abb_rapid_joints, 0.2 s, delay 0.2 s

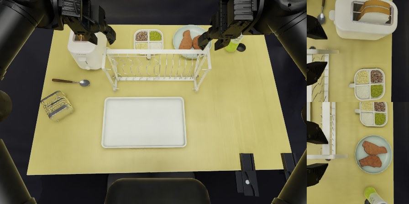R joints -99 -41 83 -71 -168 57 -83, 559 -210 289, 23 1 -97, -1 -100 -1, 42. L joints -108 31 -99 -56 169 63 72, 597 180 269, 21 0 -98, 0 -100 0, 47. Camera 152 -2 870, 32 -1 -95, 0 -100 1
T_ROB_R: MoveAbsJ [-99.2,-41.0,83.4,-71.0,-168.1,57.4,-83.4], vmax, fine, tool0;
T_ROB_R: g_MoveTo 41.6;
T_ROB_L: MoveAbsJ [-108.1,31.0,-99.4,-56.2,168.8,62.8,72.5], vmax, fine, tool0;
T_ROB_L: g_MoveTo 47.1;

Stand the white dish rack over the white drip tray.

T_ROB_R: MoveAbsJ [-102.2,-35.8,89.7,-59.0,-165.5,63.8,-75.5], vmax, fine, tool0;
T_ROB_R: g_MoveTo 48.3;
T_ROB_L: g_MoveTo 48.1;
